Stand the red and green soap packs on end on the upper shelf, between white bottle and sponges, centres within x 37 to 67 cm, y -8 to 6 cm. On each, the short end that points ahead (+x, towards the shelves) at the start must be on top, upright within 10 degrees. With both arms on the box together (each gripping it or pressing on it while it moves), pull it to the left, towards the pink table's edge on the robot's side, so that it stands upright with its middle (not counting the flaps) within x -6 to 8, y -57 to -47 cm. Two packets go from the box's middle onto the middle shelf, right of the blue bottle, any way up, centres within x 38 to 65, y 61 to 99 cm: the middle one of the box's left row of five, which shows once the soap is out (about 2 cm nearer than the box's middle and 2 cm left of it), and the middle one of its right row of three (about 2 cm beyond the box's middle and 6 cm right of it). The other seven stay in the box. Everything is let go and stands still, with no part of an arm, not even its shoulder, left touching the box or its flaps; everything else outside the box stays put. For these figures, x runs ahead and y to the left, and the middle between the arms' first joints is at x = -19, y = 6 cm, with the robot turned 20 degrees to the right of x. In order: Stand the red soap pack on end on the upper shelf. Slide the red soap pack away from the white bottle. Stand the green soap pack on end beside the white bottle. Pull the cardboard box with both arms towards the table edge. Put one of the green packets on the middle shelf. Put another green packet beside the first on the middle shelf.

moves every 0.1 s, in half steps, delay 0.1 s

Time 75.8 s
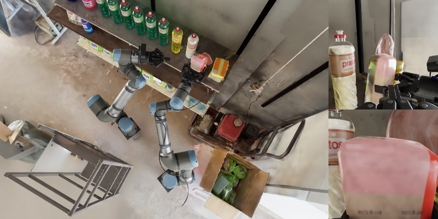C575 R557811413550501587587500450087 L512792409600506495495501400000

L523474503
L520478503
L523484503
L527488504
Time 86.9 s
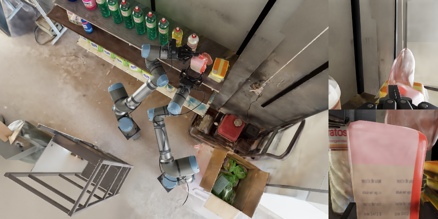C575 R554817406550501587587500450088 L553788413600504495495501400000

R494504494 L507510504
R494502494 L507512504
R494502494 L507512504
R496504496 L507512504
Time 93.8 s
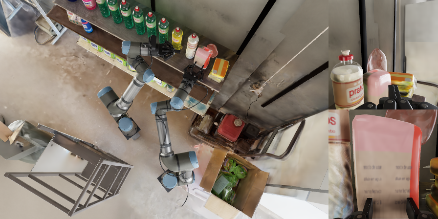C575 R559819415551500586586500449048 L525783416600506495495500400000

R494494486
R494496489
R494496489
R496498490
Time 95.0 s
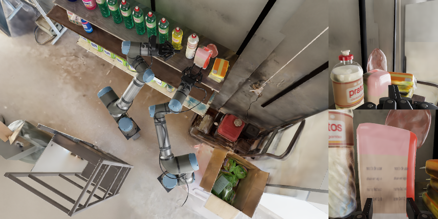C575 R556818411551500586586500449048 L525783416600506495495500400000

R499498493
R499496493
R499498493
R497498494
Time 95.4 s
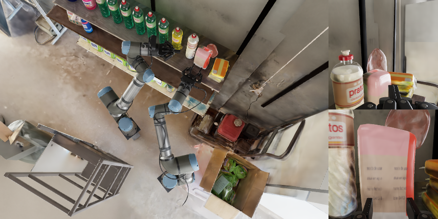C575 R556818410551500586586500449048 L525783416600506495495500400000

R497498494
R499498496
hold
hold
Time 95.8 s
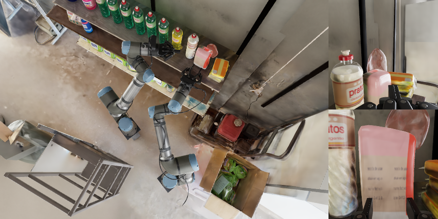C575 R556818409551500586586500449048 L525783416600506495495500400000

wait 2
R486496477500502500540
R474492456500502500540
R460490433500504500538
R461490429499504501525
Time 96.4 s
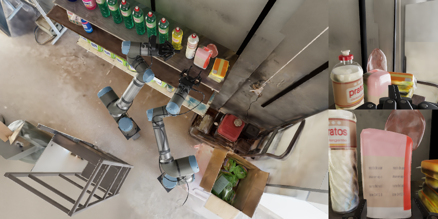C575 R552816403552500585585500448076 L525783416600506495495500400000

R460496411493512504512
R464502398490520507500
R498522384484518510500
R534538383483510514500
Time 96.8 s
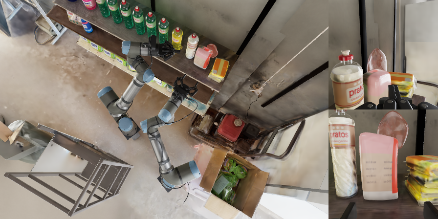C575 R546817385560507579580499440088 L525783416600506495495500400000

R569554371479502518500
R576558364477500520500
R583562357476500518500
R583562357476500518500
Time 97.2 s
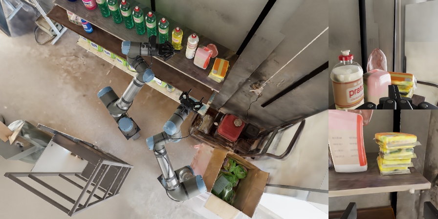C575 R559827361559525577579500439088 L525783416600506495495500400000

R583564357474500520500
R582564358476500521500
R578570359476500521500
R576574358476500521500
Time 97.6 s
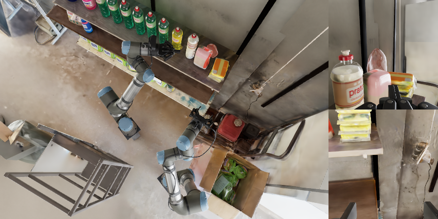C575 R574839335554544571579500439088 L525783416600506495495500400000

R573580361474500522500
R572582362474500525500
R568588363474502525500
R565592363473502527500
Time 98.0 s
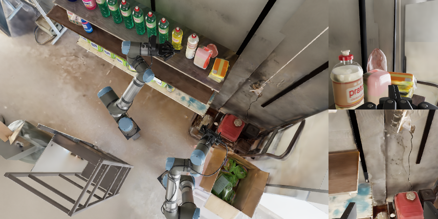C575 R587854310546563563579503439088 L525783416600506495495500400000

R562598366474502528500
R562602366476502529500
R559604369476502529500
R558606370476502529500
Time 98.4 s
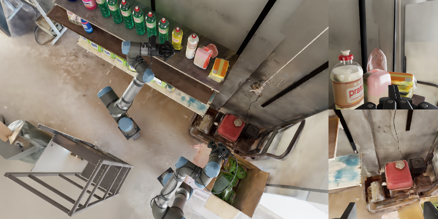C575 R598872285534579551577507437088 L525783416600506495495500400000

R556606372474502531500
R558606370476502529500
R558606370474502531500
R558604370476502529500
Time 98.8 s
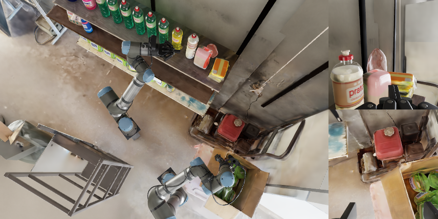C575 R608891261519591537575511435088 L525783416600506495495500400000

R558604370474502531500
R558604370476502529500
R555612376477500528500
R549620382477500525500
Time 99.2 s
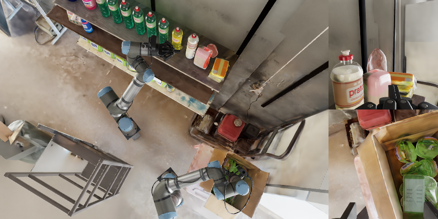C575 R618911238501598522572514432088 L525783416600506495495500400000

R536638403481500521500
R528652420484502518500
R513668453491502511500
R505672470494500506500
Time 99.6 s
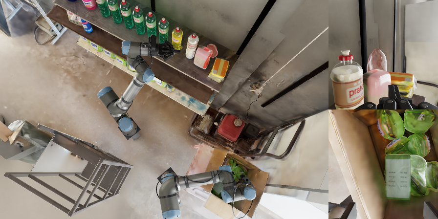C575 R624937223490599511570515430088 L525783416600506495495500400000

R493676487
R492672489
R492656494
R494640494
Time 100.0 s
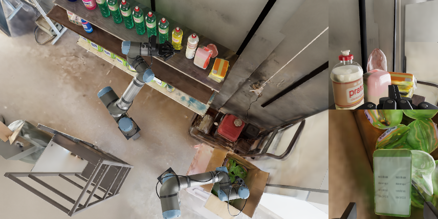C575 R622968221489599511570515430088 L525783416600506495495500400000

R496602496
R496574496
R499534499
R500516500
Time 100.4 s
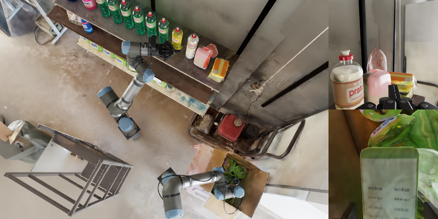C575 R621983221489599511570515430088 L525783416600506495495500400000

R501502499
hold
R503512503
R506522506
R503528506
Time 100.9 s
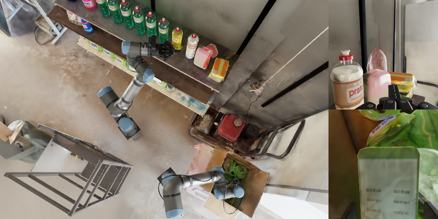C575 R622985221489599511570515430088 L525783416600506495495500400000

R500524503
R496516504
R496510507
R494506508497500497500
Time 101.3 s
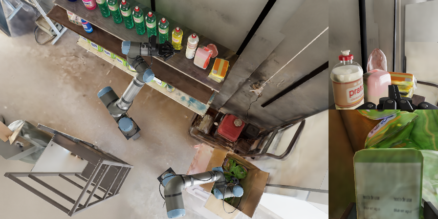C575 R621988221489599510570515430088 L525783416600506495495500400000

R496506507494500491500
R496508504490498487500
R497508503487498487500
R497508503490500490500
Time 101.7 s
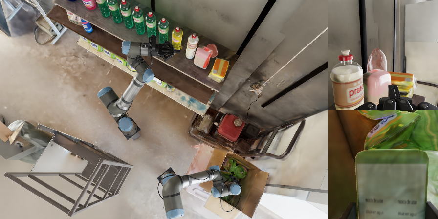C575 R621990222495600505571507430088 L525783416600506495495500400000

R499508501492500491500
R499514501494500494500
R500520500496500496500
R500524500
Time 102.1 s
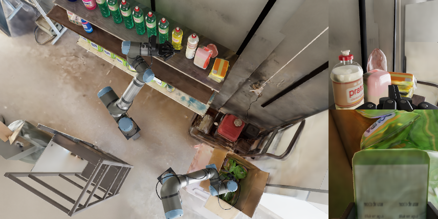C575 R621992222500600501571501430088 L525783416600506495495500400000

R500528500
R500522500
R499518501
R499508501
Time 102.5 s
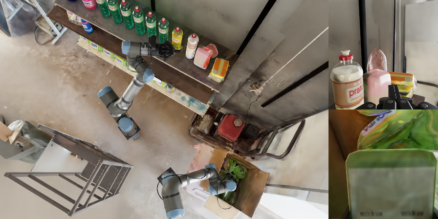C575 R621996222500600501571501430088 L525783416600506495495500400000

hold
hold
hold
R500500500500500500483
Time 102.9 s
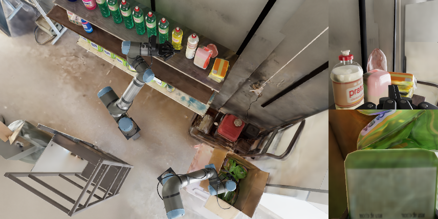C575 R621996222500600501571500429088 L525783416600506495495500400000

R500500500500500500483
R500500500500500500484
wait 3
R507470504
R511438509
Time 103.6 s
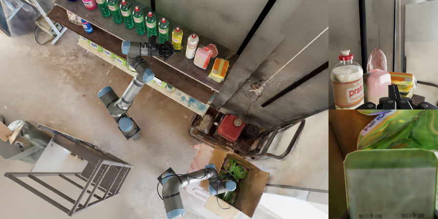C575 R620996222499600501571501430087 L525783416600506495495500400000

R520396511
R521380510
R520354509
R515338507
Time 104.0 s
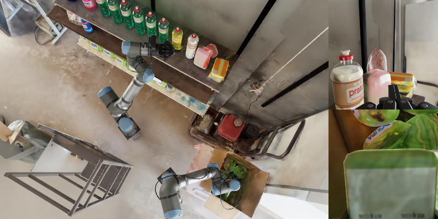C575 R624976224499600501571501430087 L525783416600506495495500400000

R513324504
R513324504
R511324506
R510324510
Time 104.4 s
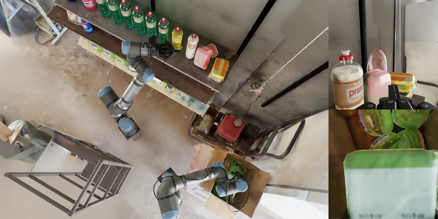C575 R625945225499600501571501430087 L525783416600506495495500400000

R500330528506498494490
R490334547510498490490
R472348575517498483490
R462356590521498479490
